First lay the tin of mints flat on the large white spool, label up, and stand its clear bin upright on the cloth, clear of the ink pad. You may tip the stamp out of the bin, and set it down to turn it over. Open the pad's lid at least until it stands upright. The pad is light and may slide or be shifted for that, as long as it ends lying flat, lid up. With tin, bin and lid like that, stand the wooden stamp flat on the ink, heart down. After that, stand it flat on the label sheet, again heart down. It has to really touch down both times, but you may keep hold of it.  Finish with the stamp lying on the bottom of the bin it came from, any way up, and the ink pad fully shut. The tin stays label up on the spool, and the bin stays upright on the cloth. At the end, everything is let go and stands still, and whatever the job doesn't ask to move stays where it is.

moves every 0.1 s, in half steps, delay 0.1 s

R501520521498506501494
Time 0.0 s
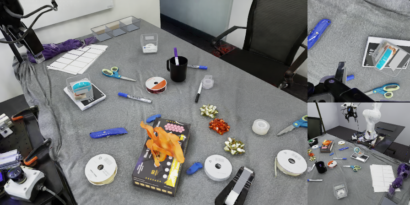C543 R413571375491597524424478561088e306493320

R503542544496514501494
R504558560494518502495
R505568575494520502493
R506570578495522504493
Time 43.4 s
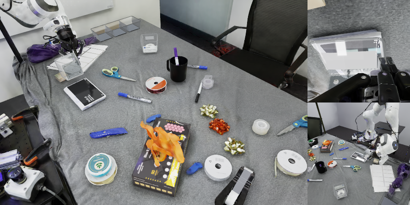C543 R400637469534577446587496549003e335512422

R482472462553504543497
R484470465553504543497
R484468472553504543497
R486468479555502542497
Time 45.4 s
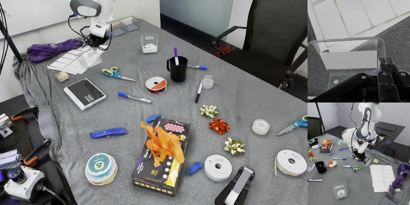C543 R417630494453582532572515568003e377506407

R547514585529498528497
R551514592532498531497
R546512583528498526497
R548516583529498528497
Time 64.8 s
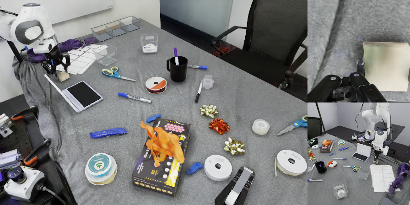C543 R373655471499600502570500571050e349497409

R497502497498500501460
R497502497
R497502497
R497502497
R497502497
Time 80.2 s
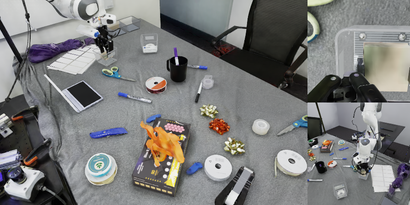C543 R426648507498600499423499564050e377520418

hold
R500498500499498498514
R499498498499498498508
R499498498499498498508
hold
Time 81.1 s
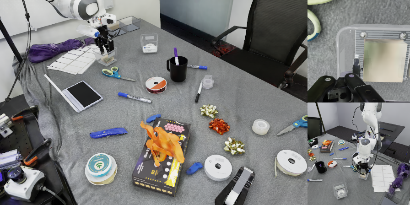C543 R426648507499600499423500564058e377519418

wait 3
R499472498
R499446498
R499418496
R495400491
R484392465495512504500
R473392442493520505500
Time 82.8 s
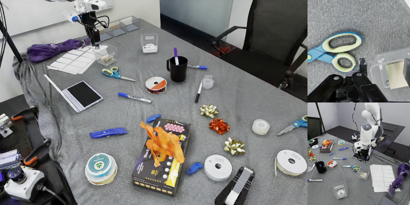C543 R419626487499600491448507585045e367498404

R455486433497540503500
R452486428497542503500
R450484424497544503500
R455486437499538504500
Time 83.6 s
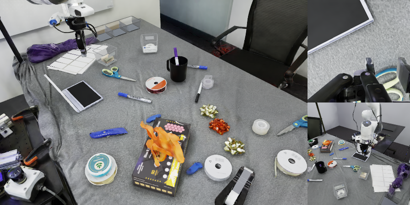C543 R410624467496599486480513597032e362489394

R450482429499544503500
R456484439501538502500
R454484434499542503491
R452482428499546503491
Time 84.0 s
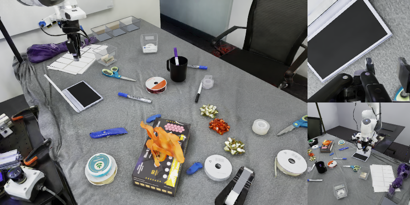C543 R405623456493599484499516599030e359484387

R458484440499540503493
R454482435499540503495
R450482430498544501495
R456484441498538501500
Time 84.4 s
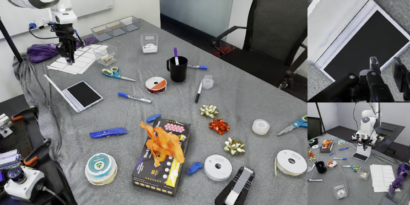C543 R400622446490598483518519597017e356481380

R454482435498540501500
R454480429498544501500
R462482439498538501500
R460480434498540501491
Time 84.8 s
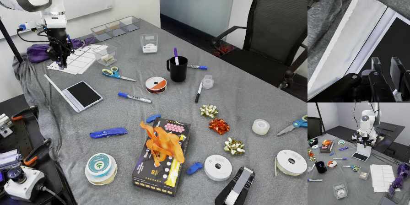C543 R395622437487598482533521592017e354479373

R460480427496544499491
R466480438496538499493
R465478430496540499500
R464476421496544499500
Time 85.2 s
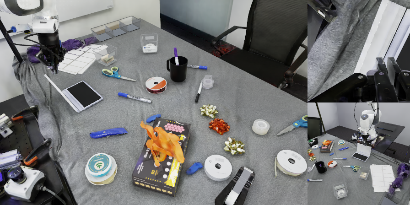C543 R390621428484597483549523584008e352477365

R472478431496538499500
R472494427494538500491
R473510429494538500491
R480514441493532498494
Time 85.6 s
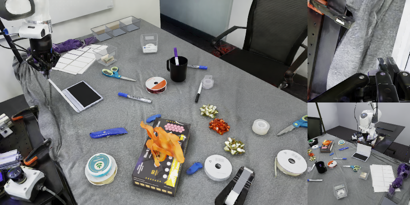C543 R385621418481597484563525573003e349476357

R492526465497522497500
R502532487499514496500
R508534497501510497500
R511536502499508498500
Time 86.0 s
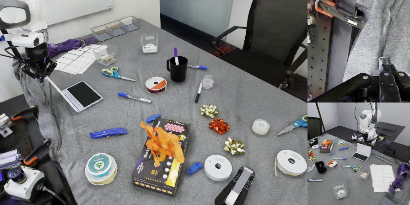C543 R382625412480597484569526567000e349476356

R512534504500508500500
R511530507498506501500
R509526507501506502500
R508524510501506502500
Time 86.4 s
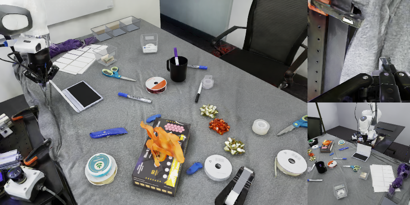C543 R383630411481597483570525567000e351476361

R506522513501506502500
R506522513501506502500
R505516513
R505510513
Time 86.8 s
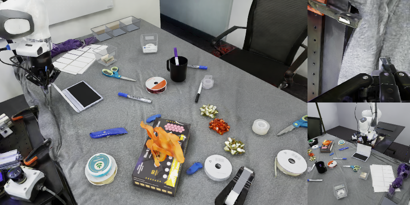C543 R384633411481597483571525566000e352477364

R505504515
R503502516
R505500515
R503500509
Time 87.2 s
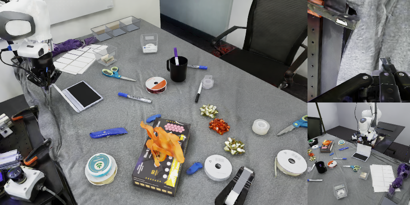C543 R384634412481597484572525565000e353477365

R501500504
hold
hold
hold
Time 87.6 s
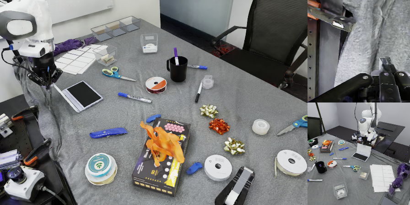C543 R384634413480597484572525565000e354477367

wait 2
R520488516
R540476535
R546474541
R558478550
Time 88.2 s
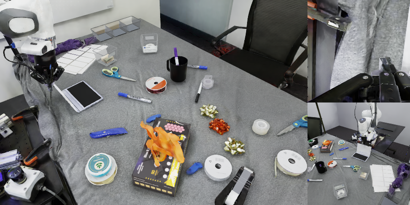C543 R388631417481597485572525565000e354478368

R563488554
R559496547
R562510550
R565522553
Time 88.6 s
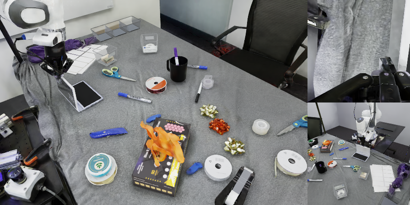C543 R395629424481597486572524565000e356479371

R559524547
R561538547
R561550547
R552550541
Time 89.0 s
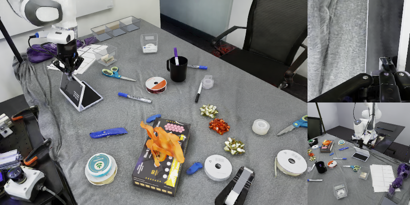C543 R404632431481597486572524565000e361482381

R550562540
R545568537
R542568534
R535566528
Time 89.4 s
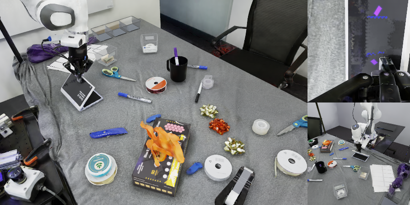C543 R410640437479597484572526564000e367489392

R531560523
R526552519
R520538516
R517530513
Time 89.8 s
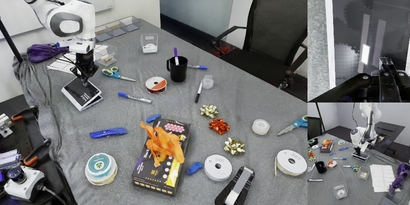C543 R413647439479596483572527564000e370494398

R514526510
R513524508
R511520507
R510520505
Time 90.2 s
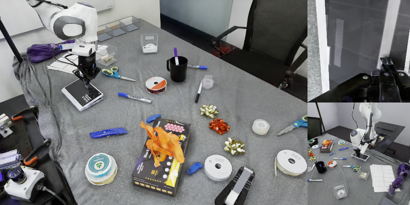C543 R414651440479596483572527564000e372497400

R510522505
R510522505
R510518503
R510512503
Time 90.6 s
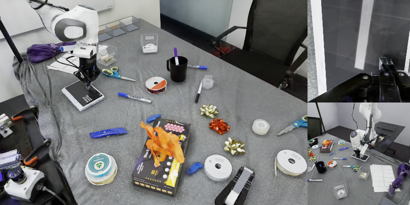C543 R414653441479596483572527564000e373498402

R510508503
R508508504
R507508502
R507508502
R507508502
R507508502
R506508500
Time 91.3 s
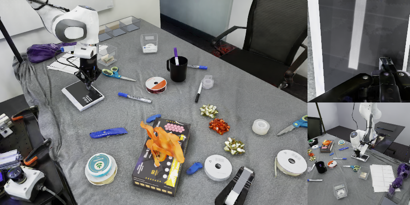C543 R415653441479596484572526564000e373498402

R504508501
R504508499
R504508499
R502508499
R502508499
R502508499
R502508499
R502508499
R502508499
R505460502
R510412505
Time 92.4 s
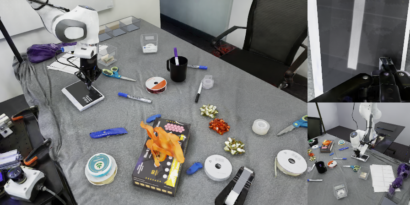C543 R415653441480597484572526564000e373498401

R513380508500500500540
R512354504498498501540
R509346501496498501540
R504350499494498500540
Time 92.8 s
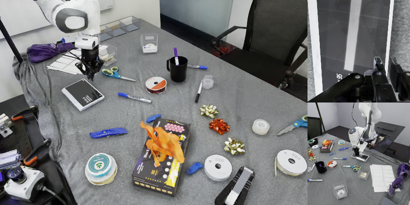C543 R419642445480597487572524565017e371494397

R497390491492500501540
R490430484491500499540
R486462479489500500540
R488478477489500500537
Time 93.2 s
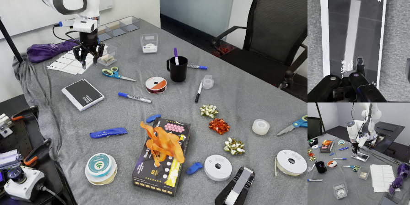C543 R421628447479597488571523566056e368489391

R488482477489502500527
R488482477489502500517
R490482482491502499508
R492482490
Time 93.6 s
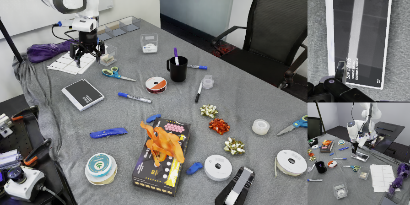C543 R420627445479597484572526565088e367488390

R495486493
R496492495
R499498496
R499502496
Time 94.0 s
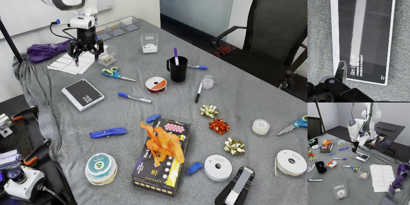C543 R419625445479596483572526564088e366487390

R497504499
hold
hold
hold
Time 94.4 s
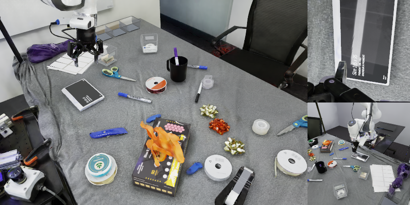C543 R419626444479596483572527564088e366487389

hold
hold
hold
hold
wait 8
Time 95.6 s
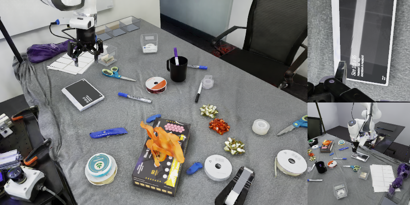C543 R419626445479596484572526564088e366487389

hold
hold
hold
hold
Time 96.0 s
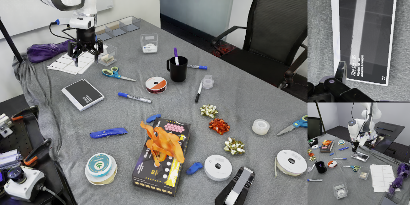C543 R419626445479596484572526564088e366487389

done
